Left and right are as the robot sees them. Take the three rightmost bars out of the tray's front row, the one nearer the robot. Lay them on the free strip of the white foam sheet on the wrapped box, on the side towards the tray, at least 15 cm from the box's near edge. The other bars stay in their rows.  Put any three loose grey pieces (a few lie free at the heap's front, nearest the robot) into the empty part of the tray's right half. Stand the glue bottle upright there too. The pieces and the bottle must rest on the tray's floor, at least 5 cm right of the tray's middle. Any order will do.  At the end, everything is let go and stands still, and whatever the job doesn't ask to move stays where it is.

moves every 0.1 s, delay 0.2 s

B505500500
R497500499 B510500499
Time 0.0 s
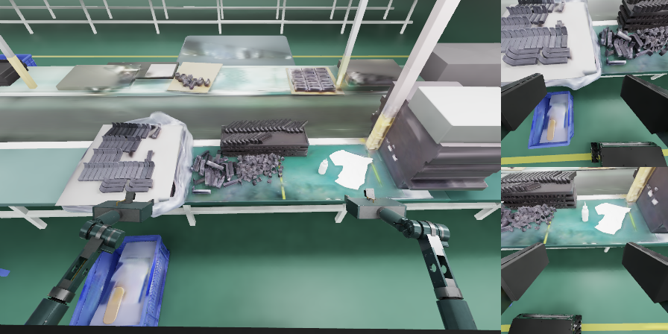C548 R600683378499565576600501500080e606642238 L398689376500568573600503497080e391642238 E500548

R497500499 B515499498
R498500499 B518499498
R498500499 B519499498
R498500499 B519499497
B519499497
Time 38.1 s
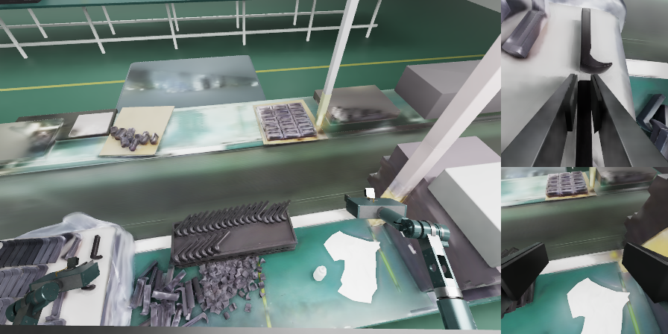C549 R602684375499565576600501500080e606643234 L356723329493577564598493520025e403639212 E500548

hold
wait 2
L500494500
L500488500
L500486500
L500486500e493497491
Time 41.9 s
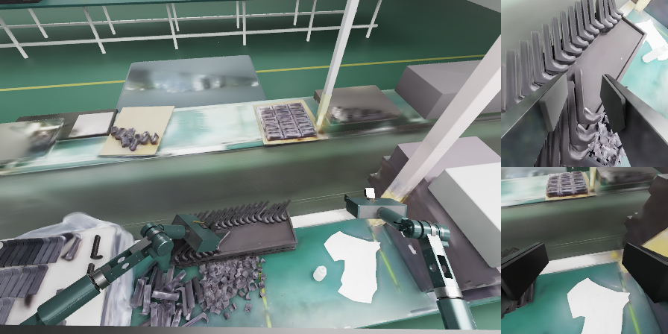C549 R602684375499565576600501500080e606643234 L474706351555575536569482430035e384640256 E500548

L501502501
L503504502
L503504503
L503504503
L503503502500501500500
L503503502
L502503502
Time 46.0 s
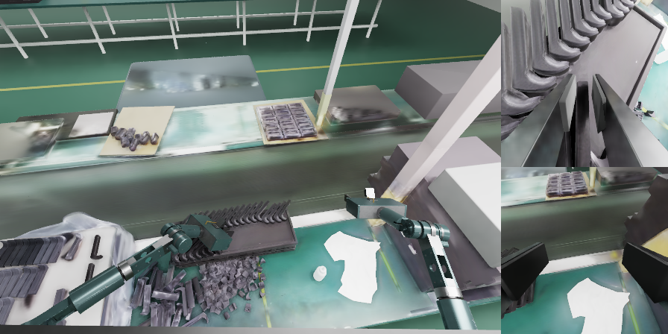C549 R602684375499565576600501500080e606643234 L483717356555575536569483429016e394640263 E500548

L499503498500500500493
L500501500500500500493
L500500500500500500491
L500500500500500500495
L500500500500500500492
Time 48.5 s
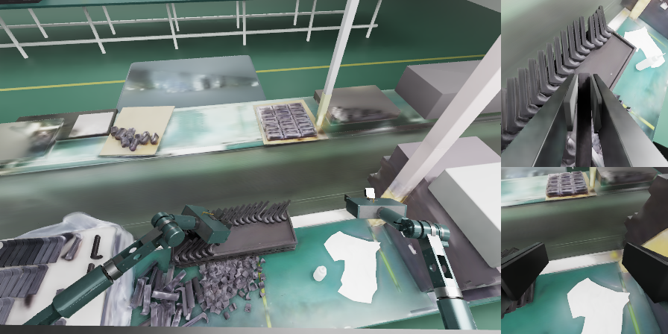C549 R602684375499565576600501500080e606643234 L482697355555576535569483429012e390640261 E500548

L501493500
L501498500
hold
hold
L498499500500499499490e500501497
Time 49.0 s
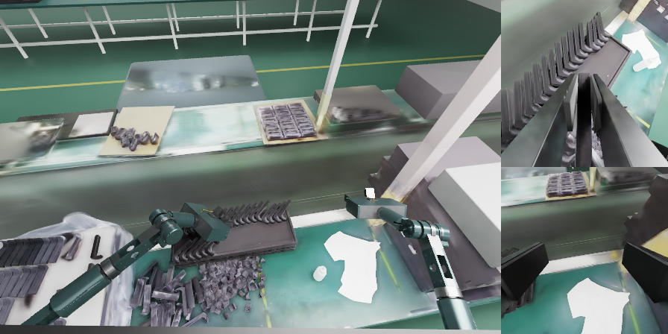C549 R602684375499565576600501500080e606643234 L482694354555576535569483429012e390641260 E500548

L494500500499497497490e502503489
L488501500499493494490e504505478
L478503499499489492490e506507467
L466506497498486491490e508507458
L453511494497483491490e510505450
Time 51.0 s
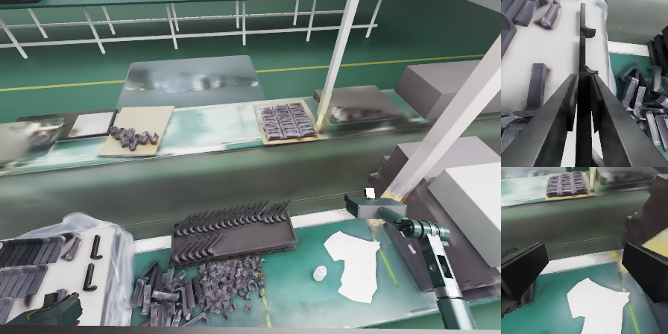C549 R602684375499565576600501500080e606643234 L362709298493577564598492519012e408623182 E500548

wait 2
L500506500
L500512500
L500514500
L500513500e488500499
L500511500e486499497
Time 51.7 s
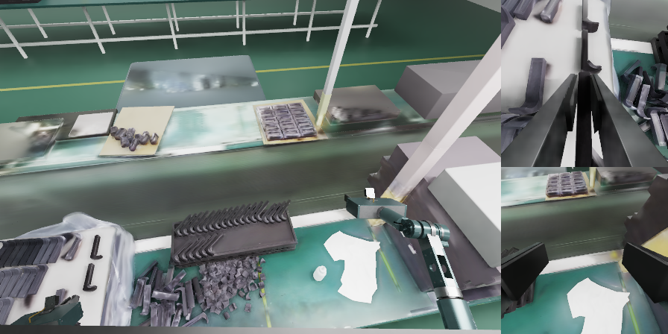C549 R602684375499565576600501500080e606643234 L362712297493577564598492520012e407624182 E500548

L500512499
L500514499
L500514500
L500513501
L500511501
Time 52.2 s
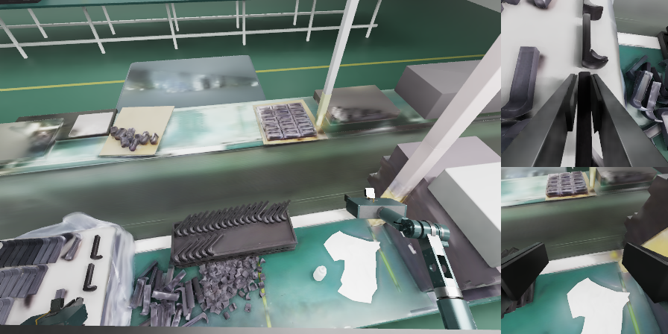C549 R602684375499565576600501500080e606643234 L362720297493577564598492520012e402624183 E500548

L500506500500500500523e492500499
L500501500500500500523e494498498
L501500500500500500510
hold
hold
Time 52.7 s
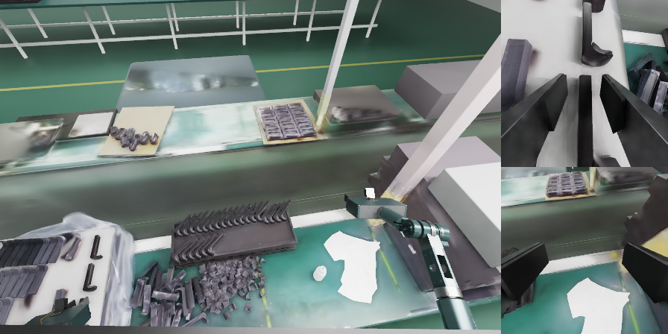C549 R602684375499565576600501500080e606643234 L362722298493576564598492520034e400625184 E500548

hold
L500494500
L500488500
L500486500
L499486500
L499486500e495494492
L500491500e493495494
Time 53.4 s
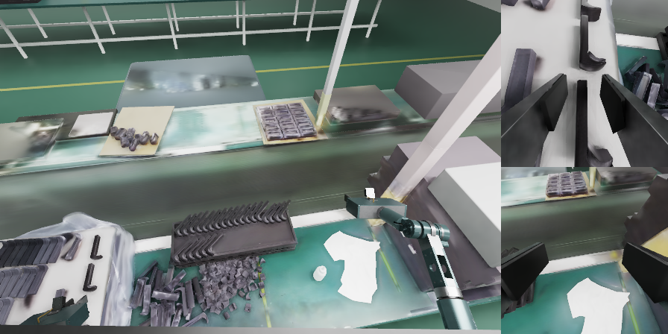C549 R602684375499565576600501500080e606643234 L362718299493576564598492519034e401624182 E500548

L501492499
L500488499
L500486500
L500486500
L499486500e494494493
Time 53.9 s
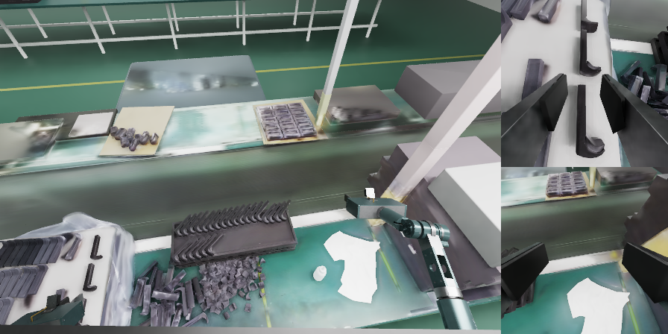C549 R602684375499565576600501500080e606643234 L362711298493576564598492519034e400622180 E500548

L499492500e493495495
hold
hold
hold
B500504505
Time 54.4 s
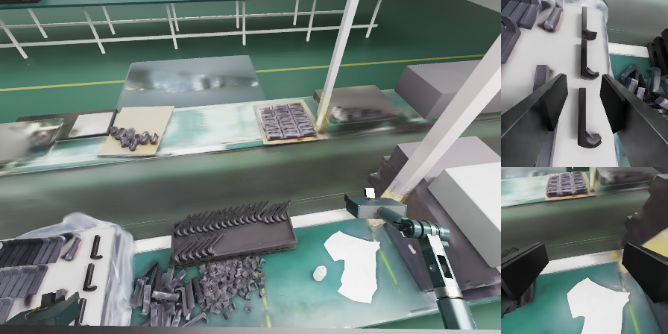C549 R602684375499565576600501500080e606643235 L362707298493576564598492520034e398620177 E500548

B500509510
B499514514
B499517517
B499518518
B499518518
B499518518
B499518518
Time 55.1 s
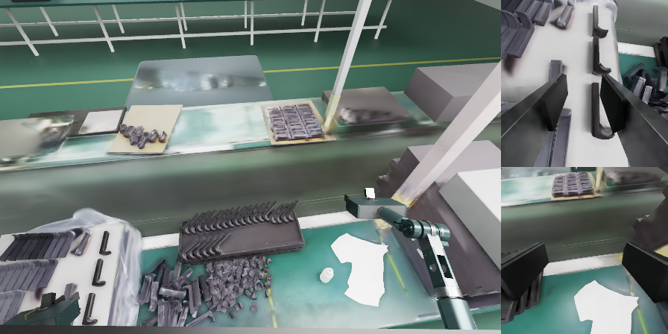C548 R600684381498565576600501501080e607642240 L361707300492576564597492521034e400620180 E500548

B499518518
B499518518
B499518518
B499518518
B499518518
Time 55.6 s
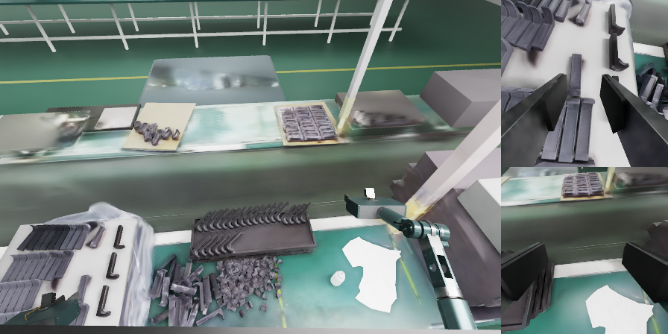C549 R599691376497565576600501502080e608650235 L361714293491576564597492522034e401627173 E500548

B499518518
B499518518
B499518519
B499518518
B498518518
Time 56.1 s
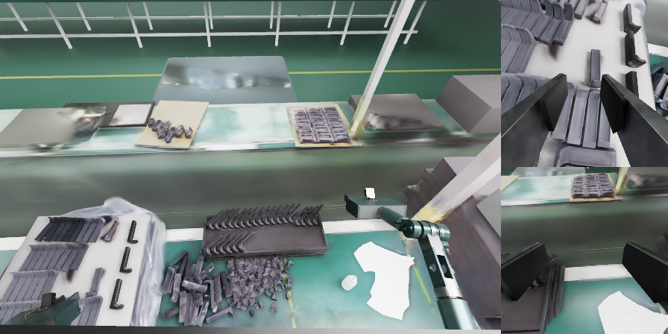C548 R598681382498565576600501501080e605640241 L359704301492576564597492521034e398617182 E500548

B498518518
B498517518
B498517518
B498513514
B498508508
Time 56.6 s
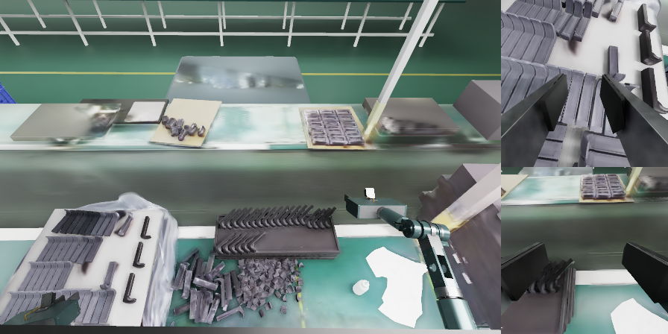C549 R601687375498565576600501501080e608645234 L362710294492576564597492521034e401622175 E500548

hold
hold
hold
hold
R495504498499500501500e499500500
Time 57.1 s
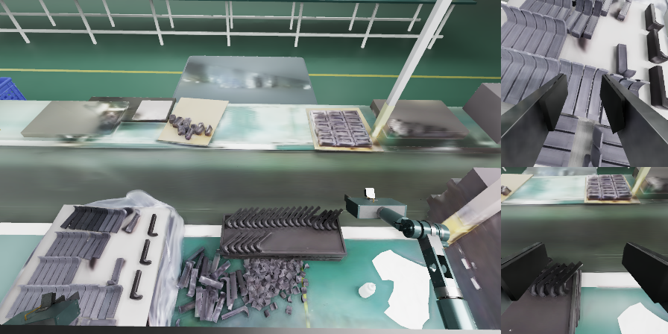C549 R599684375498565576600501501080e606642234 L360707294492576564597492521034e399619174 E500548

R482513490495500504500e497500499
R467525480490501507500e495500499
R452534469485501509500e492500498
R442540458482501510500e491500497
R436541447480503509500e490500496
R435540437477504508500e489500496
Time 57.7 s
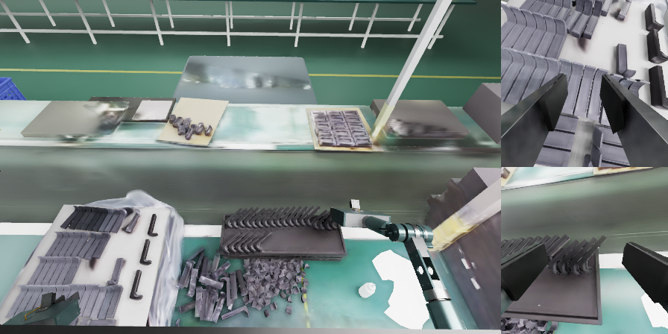C549 R580698362490579560599515498080e603642233 L360707294492576564597492521034e399619174 E500548

R437536430476505506500e488499497
R443530427477506503500e488499497
R451523426479507500500e489499496
R460517429481507497500e490499497
R468511435484506495500e490499498
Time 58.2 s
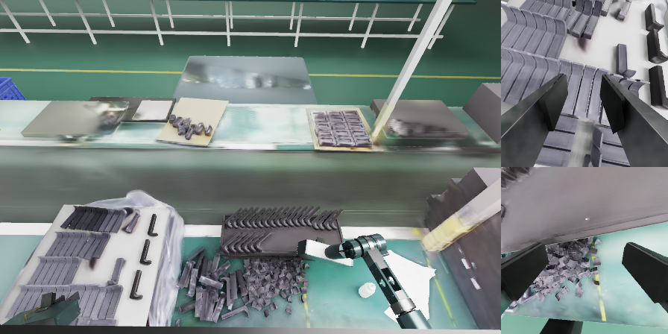C549 R549717324488597523596517477080e598642231 L360707294492576564597492521034e399619174 E500548

R477505444487506494500e492499498
R484502454490505494500e493499499
R489501468493503495500e495499499
R494500482496502497500e497500500
R498499494e499500500
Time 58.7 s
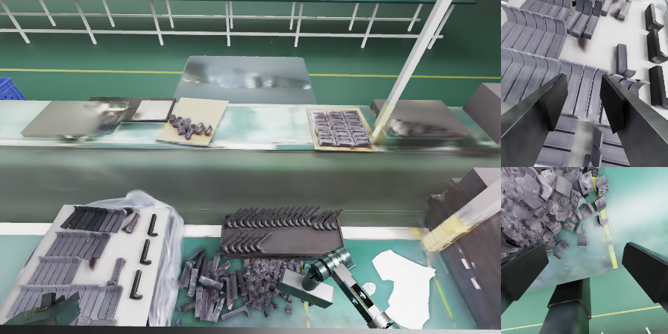C549 R538720296499600501594501465080e594642230 L360707294492576564597492521034e399619174 E500548

hold
hold
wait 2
R499506499500500500495
R499512499500500500495
R499514499500500500492
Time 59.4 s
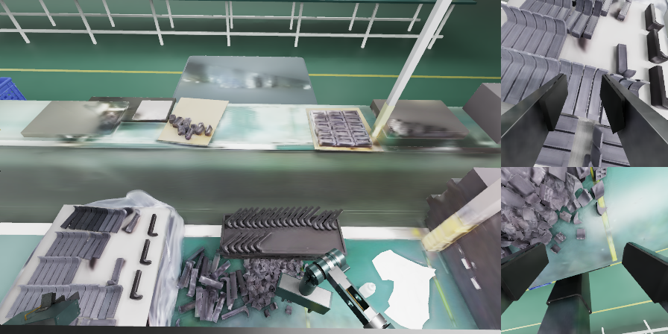C549 R538721295500600500593500464077e593642230 L360707294492576564597492521034e399619174 E500548

R499514500500500500492
R498514499500499500492
R499510499500499500492
R499510499500500500492
R498513500500500500492
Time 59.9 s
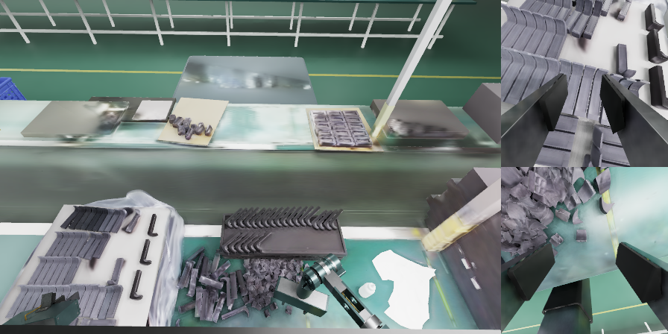C549 R537728294500600500594500465063e592642231 L360707294492576564597492521034e399619174 E500548

R499514499500500500492
R499514500500500500492
R499514499500500499492
R498510500500500500492
R498510499500500500492
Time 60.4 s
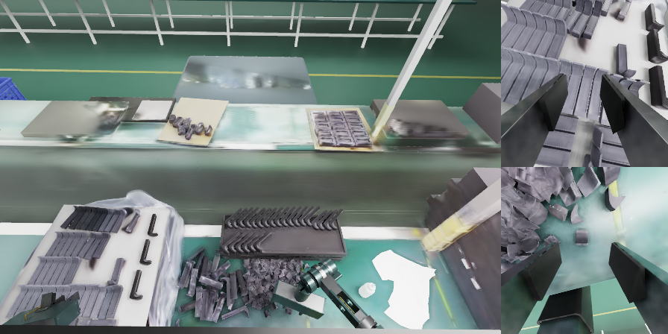C549 R536736294501600500594499465048e591641231 L360707294492576564597492521034e399619174 E500548

R499512499500500500492
R499513499500500500494
R499514500
R498514500
R499510500
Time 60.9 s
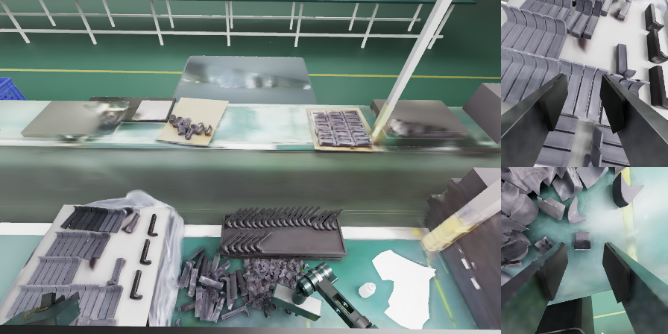C549 R536742293501600500594500465037e589641232 L360707294492576564597492521034e399619174 E500548

R499507499
R499506499
R499505500
R500504501
R500502500500499500495
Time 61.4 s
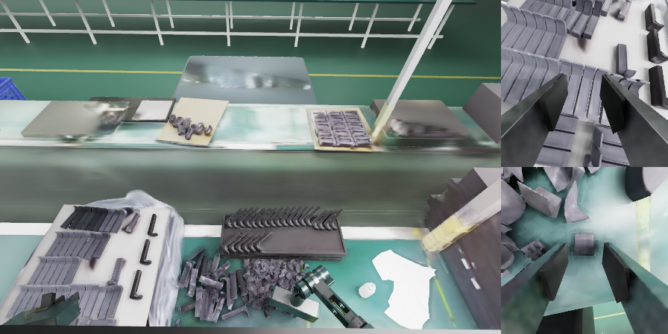C549 R535747293501600500594499465036e588641234 L360707294492576564597492521034e399619174 E500548

R500500500500499500495
R500500500500500500492
R500500500500500500492
R500500500500500500492
R500500500500500500492
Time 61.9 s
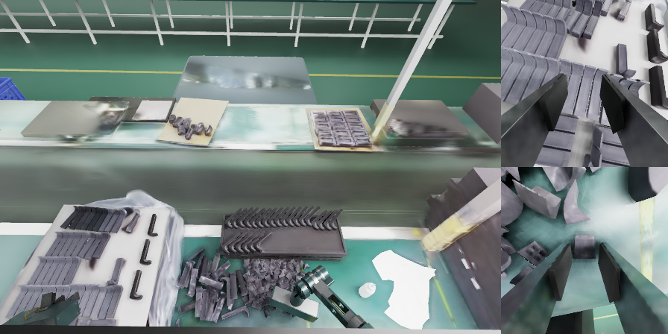C549 R535747293501600500594499465026e587641234 L360707294492576564597492521034e399619174 E500548

R499500500500500500492
R500500500500500500492
R500500500500500500492
R500500500500500500495
R500500500500500500506
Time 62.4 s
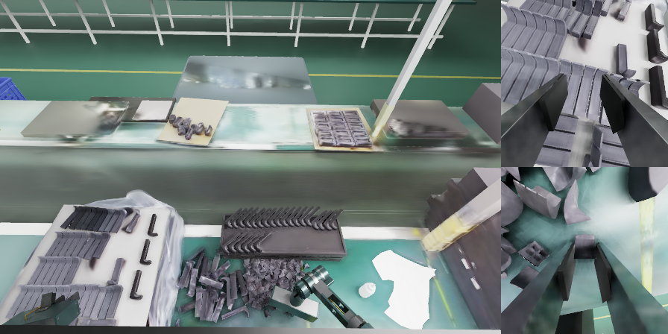C549 R535747293501600500594499465020e587641234 L360707294492576564597492521034e399619174 E500548

R500494500
R500488501
R500486501
R500486500
R500486500
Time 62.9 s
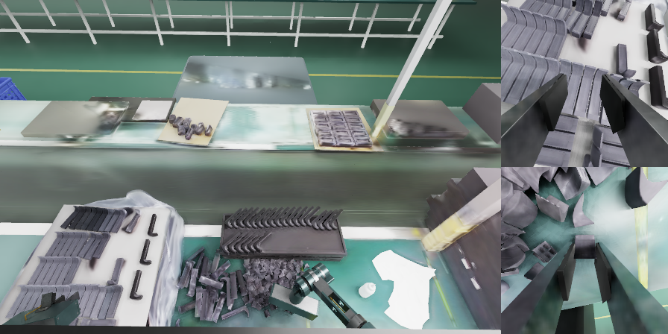C549 R534743294500600501594500466020e588641234 L360707294492576564597492521034e399619174 E500548

R500486500
R500487500
R500492500
R499492500
R500487499
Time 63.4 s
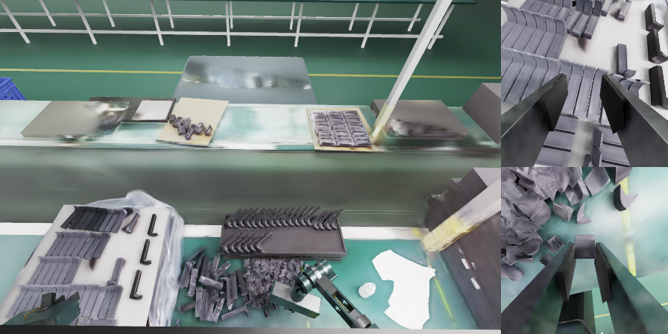C549 R534736295500600501594500466020e589641232 L360707294492576564597492521034e399619174 E500548

R500485500
R500486500
R500486500
R500486500
R500486500
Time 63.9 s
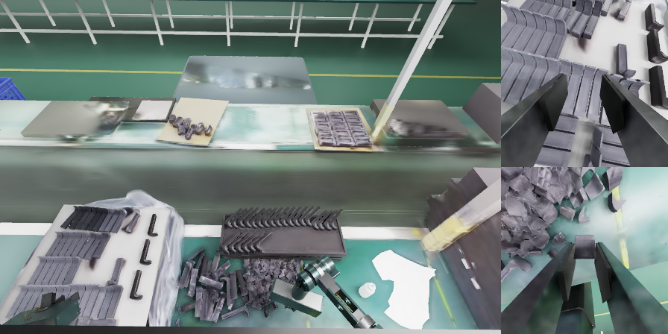C549 R534730294501600501594500466020e590641231 L360707294492576564597492521034e399619174 E500548

R499492500
hold
hold
hold
hold
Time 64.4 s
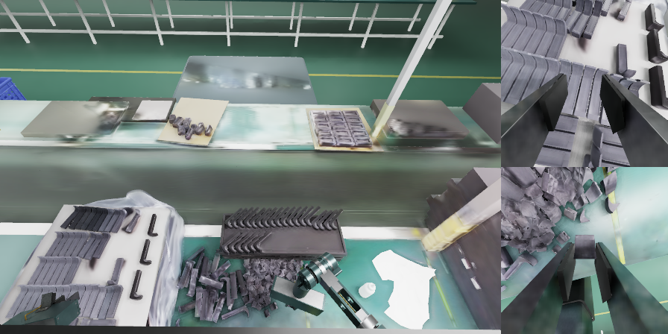C549 R534725294500600501594500466020e591641232 L360707294492576564597492521034e399619174 E500548

R503498508500499500500e501500506
R510494529500495499500e501500522
R518486554500491498500e502499542
R524474575500489498500e503495558
R525463585500487499500e503489566
R523455585501487500500e503484567
R519453574501488502500e503481558
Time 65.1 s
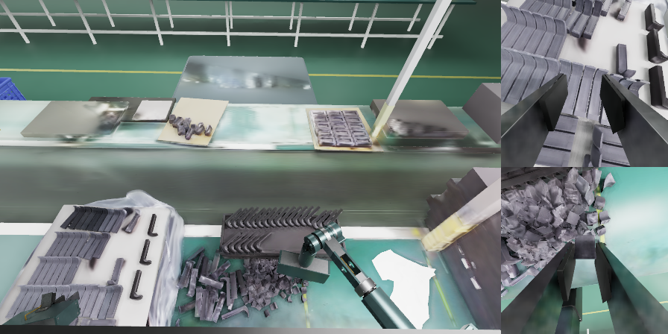C549 R543715322502600499599498483020e592639251 L360707294492576564597492521034e399619174 E500548

R514457559501490502500e503481547
R508472535501494501500e501487528
R503488515e500494512
R500498503
hold
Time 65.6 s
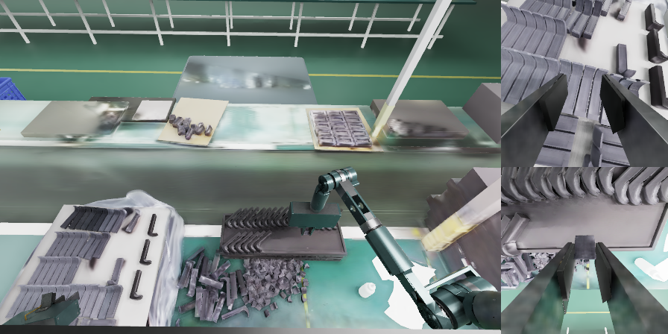C549 R550698347500600501600500498020e593632273 L360707294492576564597492521034e399619174 E500548

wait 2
R500506500
R500512500
R500514499
R501514499
R500514499
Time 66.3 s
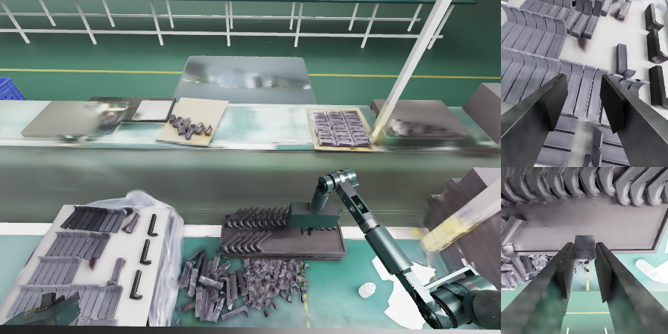C549 R550702347500600500600500498020e593632273 L360707294492576564597492521034e399619174 E500548

R500514499
R500514499
R500512499
R500512499
R500513500
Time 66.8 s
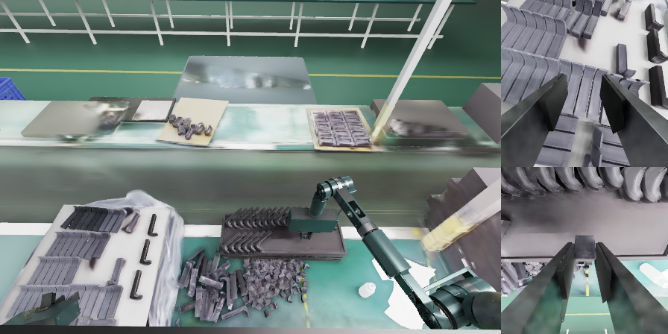C549 R550709347500600500600500498020e592632273 L360707294492576564597492521034e399619174 E500548

R500514499
R500514499
R500514499
R500514499
R500513499500499500500
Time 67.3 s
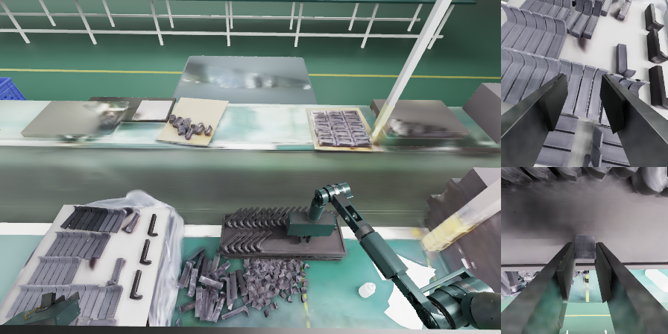C549 R551716347500600500600500498020e591632272 L360707294492576564597492521034e399619174 E500548

R500511499
R500506500500500500514
R500501500500500500509
hold
hold
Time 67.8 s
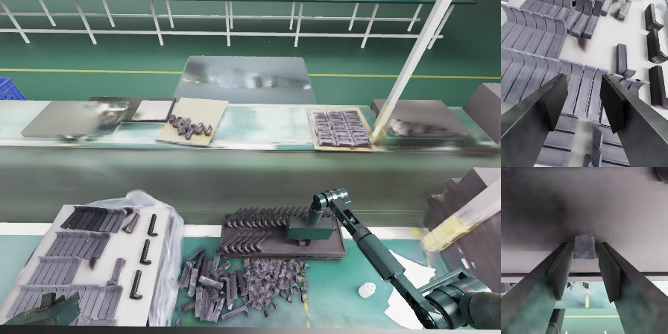C549 R551721347500600500600500498030e590632272 L360707294492576564597492521034e399619174 E500548

hold
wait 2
R500494500
R500488500
R500486501
R499486500
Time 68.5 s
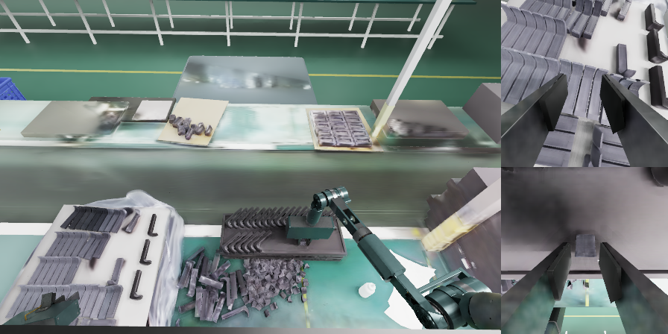C549 R550719347500600500600500499029e590632272 L360707294492576564597492521034e399619174 E500548

R500486500
R500490500
R500490501500500500507
R500487500500500500507
R500486500
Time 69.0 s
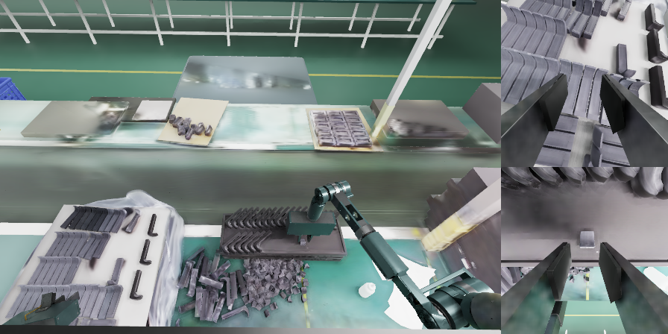C549 R550712347500600500600500499031e591633272 L360707294492576564597492521034e399619174 E500548

R500486500
R500487501
R500490501
R500495500
hold
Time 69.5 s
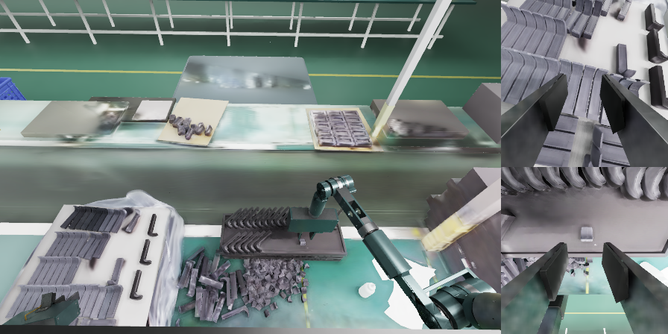C549 R550705346500600500600500499036e592633272 L360707294492576564597492521034e399619174 E500548

hold
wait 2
R502507491500495499500e506503493
R508525465502483497500e524511474
R511541429502470497500e543517451
R509545400499463499500e552514439
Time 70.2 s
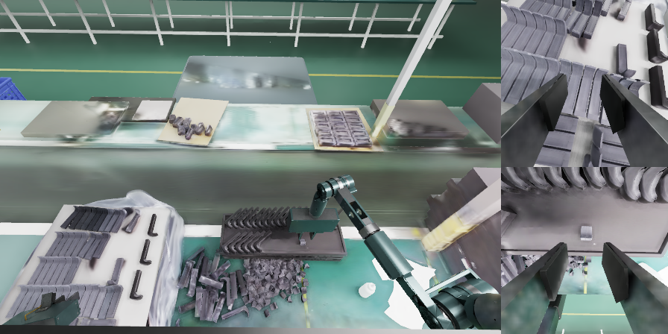C549 R550707344501600502600499506036e595633269 L360707294492576564597492522034e399619174 E500548

R503536394497465501500e549507443
R501521423497477501500e531501463
R502509465498491500500e513499485
R501502494
hold
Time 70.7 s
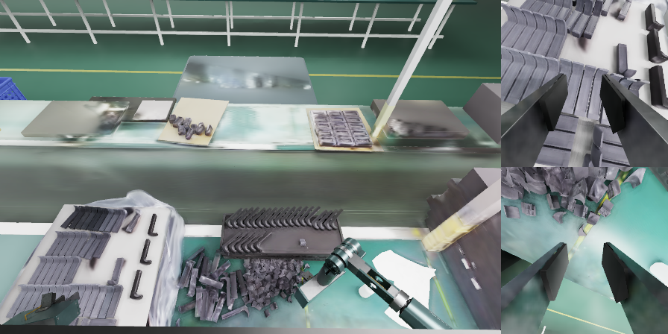C549 R553724300501600500583500556036e616638246 L360707294492576564597492521034e399619174 E500548

hold
hold
R500505500
R499512500
R499514499
R499514499
